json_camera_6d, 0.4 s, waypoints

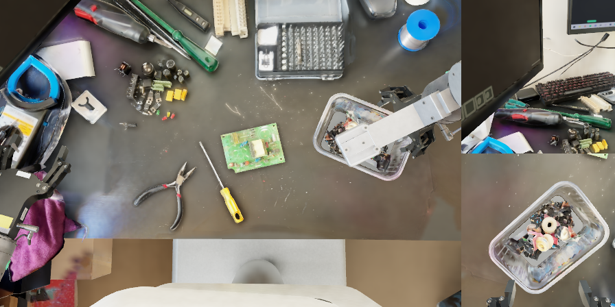R 255 -45 736, -4 13 99, -41 -91 10, 70. L -292 -6 727, 26 -88 38, 96 25 -8, 70. Camera 855, -6 -15 -99
{"right": {"position": [0.255, -0.045, 0.736], "rotation": [-0.913, 0.399, -0.086, -0.406, -0.908, 0.100], "gripper": 0.070}, "left": {"position": [-0.292, -0.006, 0.727], "rotation": [0.025, -0.392, -0.920, 0.964, 0.252, -0.081], "gripper": 0.070}}

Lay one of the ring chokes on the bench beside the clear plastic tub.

{"right": {"position": [0.253, -0.045, 0.735], "rotation": [-0.868, 0.497, -0.020, -0.493, -0.855, 0.160], "gripper": 0.070}, "left": {"position": [-0.292, -0.006, 0.727], "rotation": [0.025, -0.392, -0.920, 0.964, 0.252, -0.081], "gripper": 0.070}}
